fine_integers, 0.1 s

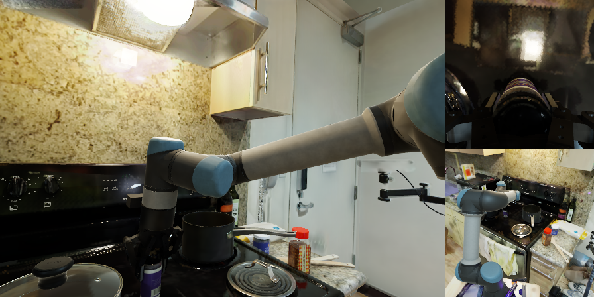R 576 408 125, 14 2 -99, 9 -100 0, 43. Camera 61 598 400, 80 -59 2, -59 -80 4
57625,40781,12520,-31203,-1372,-2258,4305

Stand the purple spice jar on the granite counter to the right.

57948,38746,14168,-31246,-1374,-2295,306
